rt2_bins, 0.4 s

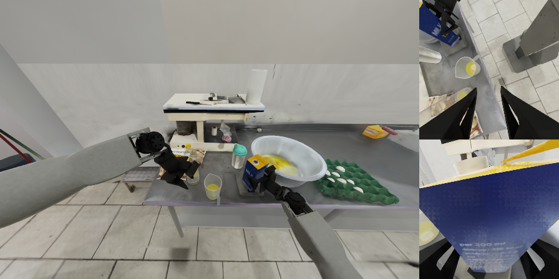R 576 -188 117, 87 46 -19, 47 -88 0, 86. L 433 143 245, -4 -47 -88, -91 39 -16, 44. Base. Camera 154 60 644, 82 0 -57, 0 -100 0

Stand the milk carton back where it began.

0 128 128 128 128 128 128 165 128 128 128 128 128 128 126 128 128 128
